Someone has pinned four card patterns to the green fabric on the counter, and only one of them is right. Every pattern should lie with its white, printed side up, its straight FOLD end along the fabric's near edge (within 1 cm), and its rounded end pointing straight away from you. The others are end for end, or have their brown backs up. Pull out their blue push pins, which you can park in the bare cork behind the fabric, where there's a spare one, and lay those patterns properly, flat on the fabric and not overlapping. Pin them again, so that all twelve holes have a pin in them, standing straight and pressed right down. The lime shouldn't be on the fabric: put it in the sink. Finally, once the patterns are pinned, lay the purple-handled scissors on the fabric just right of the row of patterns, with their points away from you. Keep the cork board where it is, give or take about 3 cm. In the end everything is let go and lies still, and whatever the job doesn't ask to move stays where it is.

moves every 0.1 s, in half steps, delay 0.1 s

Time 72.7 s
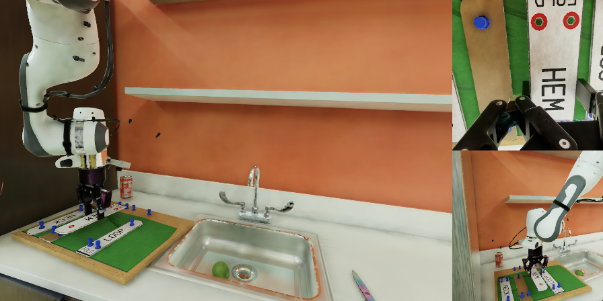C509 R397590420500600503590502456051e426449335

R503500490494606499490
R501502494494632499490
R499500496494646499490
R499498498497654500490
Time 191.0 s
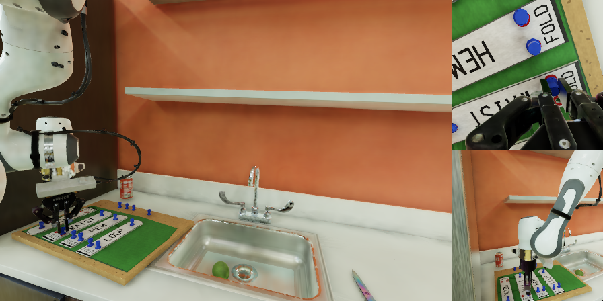C509 R377599411500600502432502427012e417451339

R505520493
R505520493
R505520493
R505520493
R505520493
R505520493
R505520493
R505520493
R505520493
R505520493
R503508495
R500496497
R500496497498500501533
R500496497498500501533
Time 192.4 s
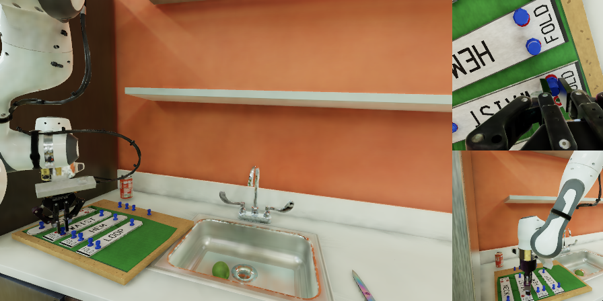C509 R377599411501600502432502427013e416451339

R500496497498500501533
R500496497498500501525
R500496497498500501517
R500496497498500501508
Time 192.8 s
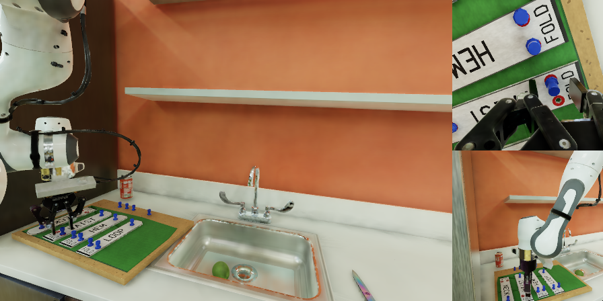C509 R377599411501600502432502427045e416451339

R500496497
R500496497
R500496497
R500498497
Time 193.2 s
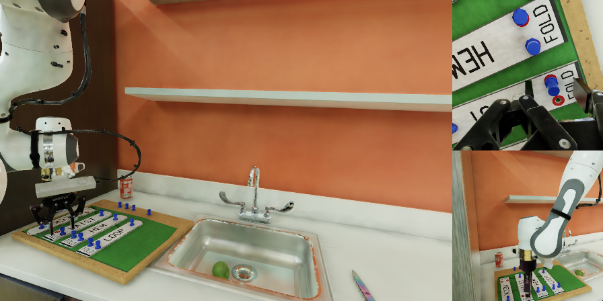C509 R377599411500600502432501427046e416451339

R503498498
R503498498
R503498498
R502478496
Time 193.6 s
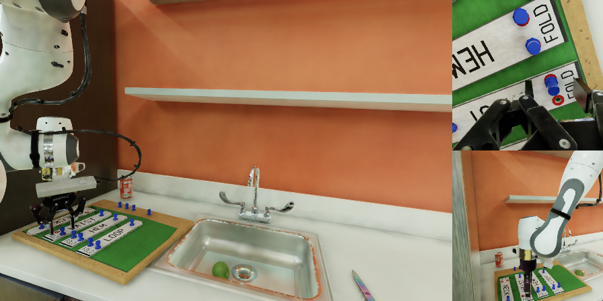C509 R377599411500600502432501427046e417450338

R502460496
R477450506
R453446512
R449456513
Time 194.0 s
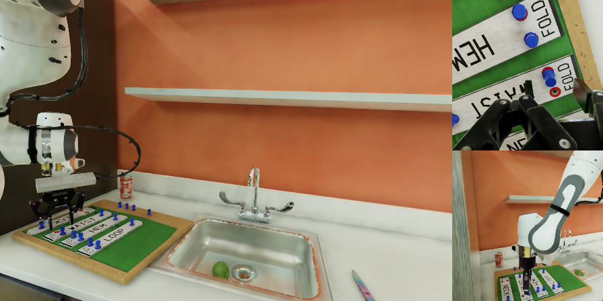C509 R374593412499600502432501426046e416449336

R433474518
R422488521495504497500
R416500526495506497500
R433508522495506497500
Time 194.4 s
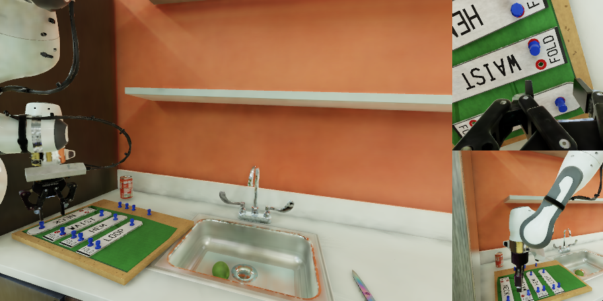C509 R366589414499600502433501425046e414449335

R442522523495504497500
R453530522495504497500
R463532522496504495500
R477540519498504494500
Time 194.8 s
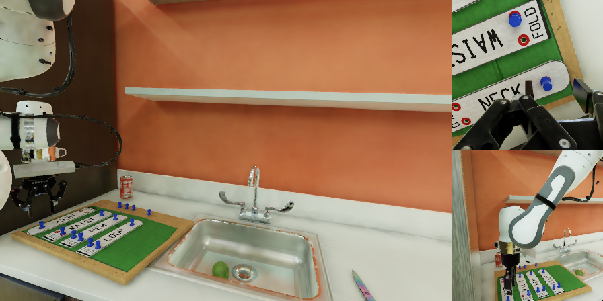C509 R356589416498600500433498426046e412452339

R490544516499504493500
R501544514499504493500
R503542513501504494500
R504538515503502495500
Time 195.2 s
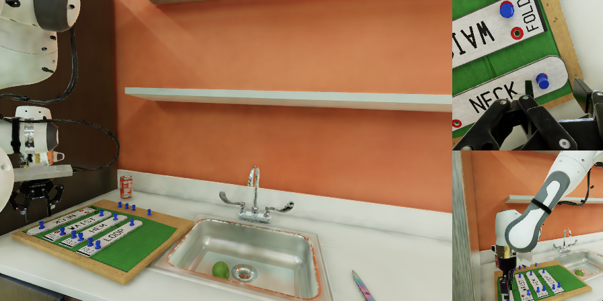C509 R354593416498600498432497426046e411454343

R501536514503502495500
R498536514503502495500
R497536515505502496500
R495530517505502496500
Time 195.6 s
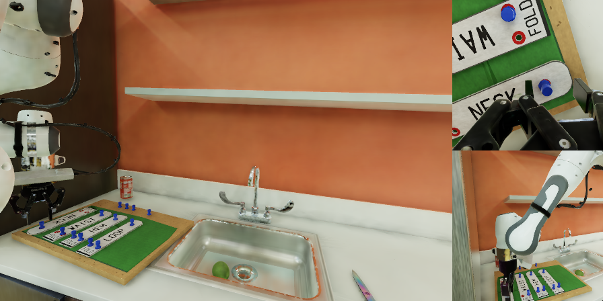C509 R355595415499600497433497426046e411455345

R495526517506502498500
R495522517506504498500
R497520515507504497500
R497518515506502495500
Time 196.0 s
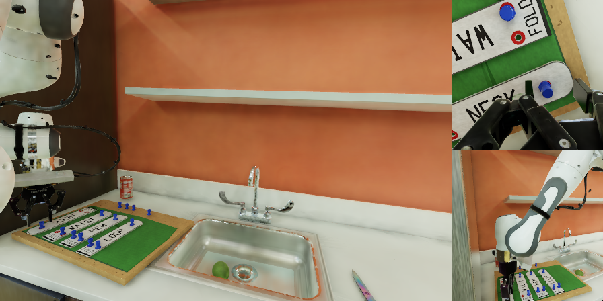C509 R355596416499600497432497426046e410456346

R497518515506502495500
R496516511
R496512508
R499506506
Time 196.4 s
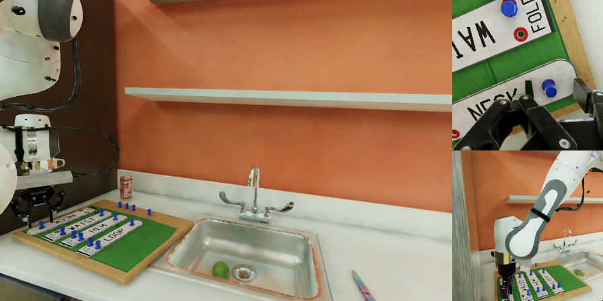C509 R354598417501600499432500427046e409457346

R501502504
R502498503
hold
hold
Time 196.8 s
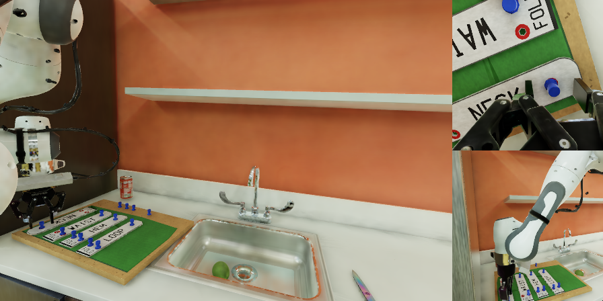C509 R354599418501600500432500427046e409458347

R502498496
R502498496
R502498496
R502498496
R502498496
R502498496
R502498496500500500460
R502498496500500500460
R502498496500500500460
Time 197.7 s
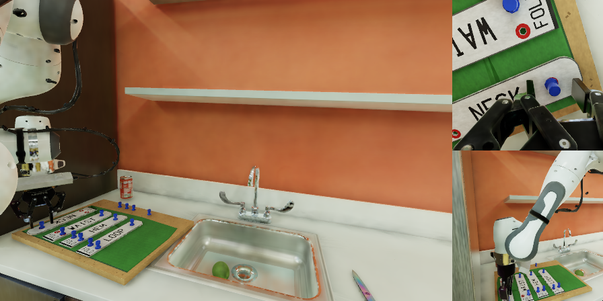C509 R354599418501600500432501427038e409458347

R502498496500500500466
R502498496500500500474
R500498497500500500483
R502496499500500500487
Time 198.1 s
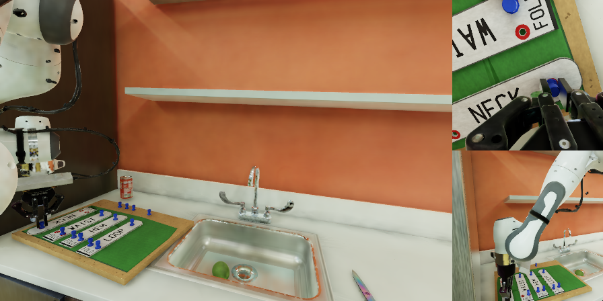C509 R354599418501600500432500427012e409458347

R502496499500500500487
R502496499500500500487
hold
hold
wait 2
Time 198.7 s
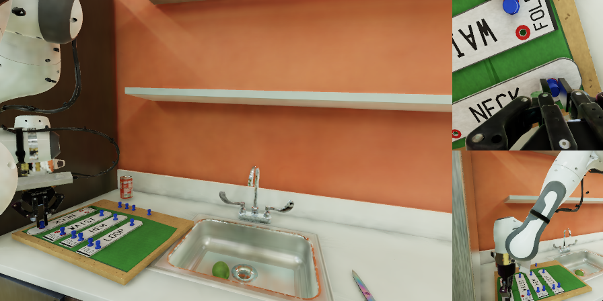C509 R355598418501600500432501427012e409457346

R499488498
R499474498
R499458498
R500444500
R502440499
R503442495
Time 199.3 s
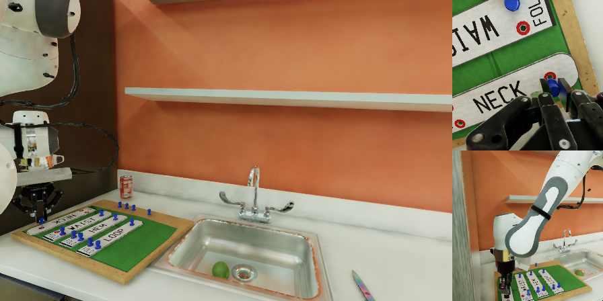C509 R354593419501600502431502427012e409455344

R517450486
R528458480493498501490
R554472472
R575484466496498501490
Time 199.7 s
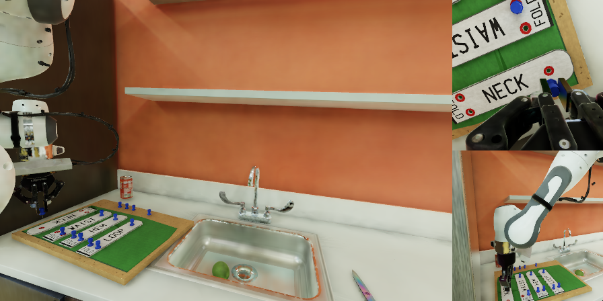C509 R357586418501600502431502427012e411451338

R573490467
R569498468
R553502473
R538504480502498506490
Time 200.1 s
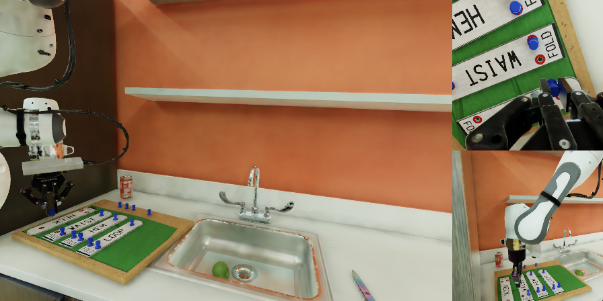C509 R368586413502600500431502427012e413448334

R520514487502498506490
R506520495502498506490
R497522500
R497520505
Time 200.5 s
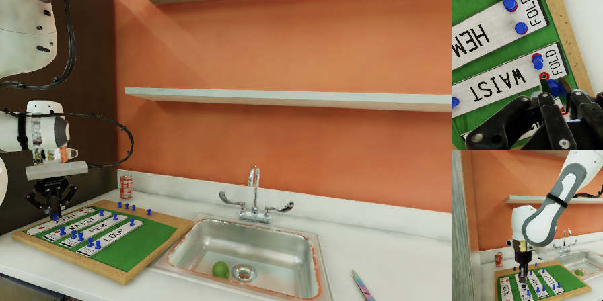C509 R372588411501600501431502427012e414447332

R496522511
R496524514
R494526515
R494528515
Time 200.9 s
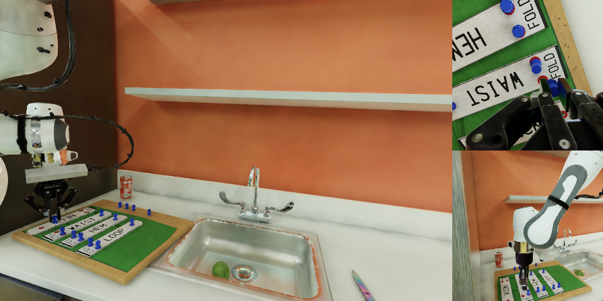C509 R372590410501600501431501428012e414447333

R494530515
R494524515
R491520515
R491514515
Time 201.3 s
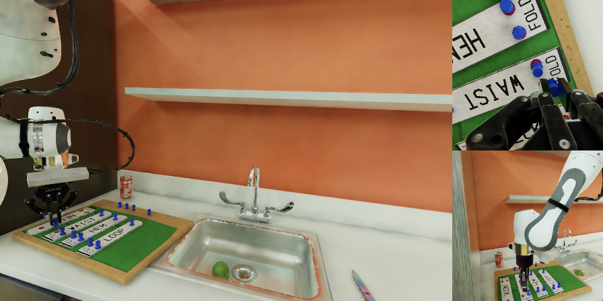C509 R372592410500600501431501427012e415448334

R491512515
R491510515
R491510515
R491510515
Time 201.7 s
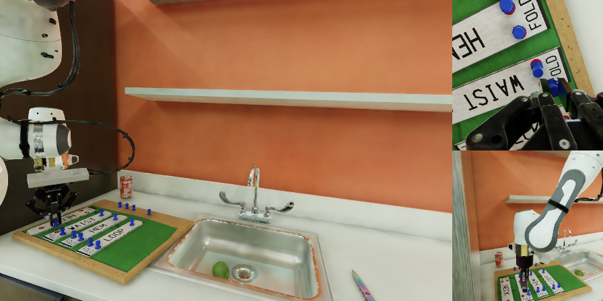C509 R372593410500600501432501427012e415448335

R493508513
R494504512
R496502508
hold
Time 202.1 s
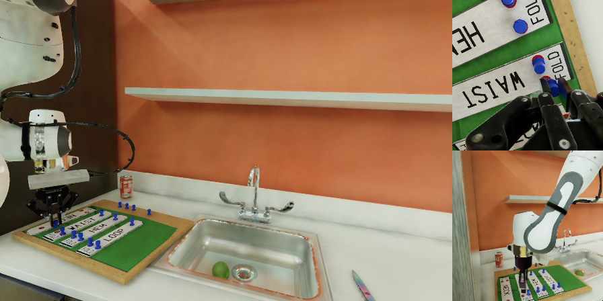C509 R371594412499600501432501427012e414449337

hold
R500498497
R502496496
R502498496
R503498498
R503498498
R503498498
R503498498
R503498498
R501498502
R499498506
R499500506
R501500504
R501502504
R500502503
R500502503
R498504504
R498504504
R498504504
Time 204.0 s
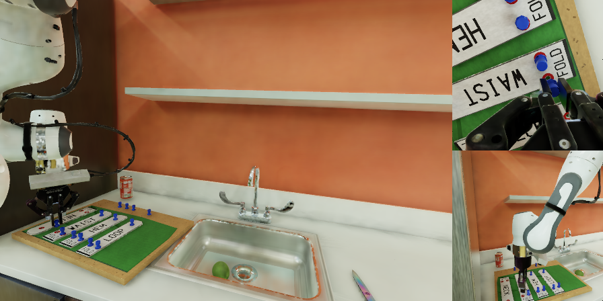C509 R371594413500600502432501427012e414450337

R497506502
R498506501
R498506501
R500506500
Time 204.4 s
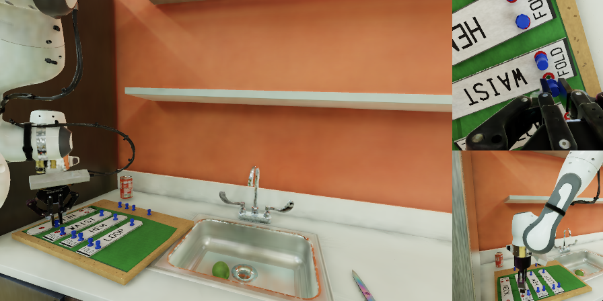C509 R371594413500600502432501427012e414450338

hold
hold
R500502500
hold
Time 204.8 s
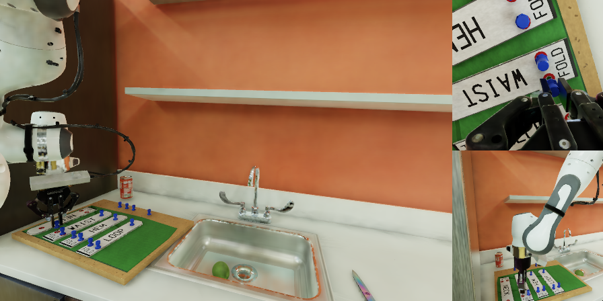C509 R371595413500600501432501427012e414451339

hold
R500502500
hold
R500504500
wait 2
R498502501
R498502501
hold
R498504501
hold
R498504501
hold
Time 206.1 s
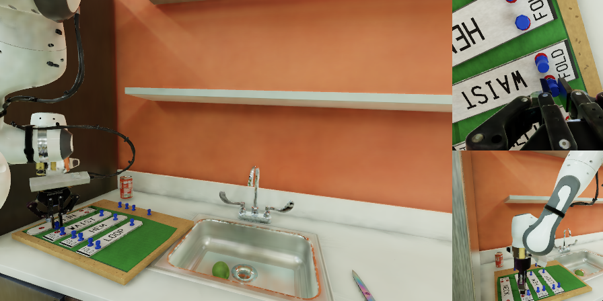C509 R371596413500600501432501427012e414451339

hold
R498502501
R498504501
R498504501
R498504501
R498506501
R498510501
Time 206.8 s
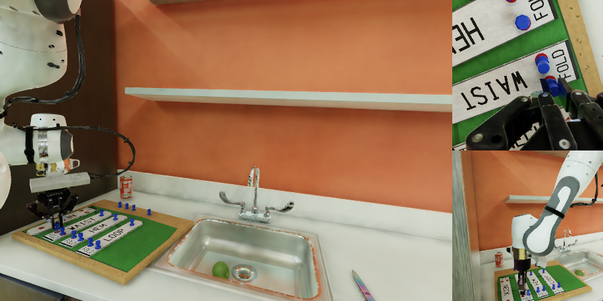C509 R371597413500600501432501427012e414451340

R498516501
R500520500
R499522498
R499518498
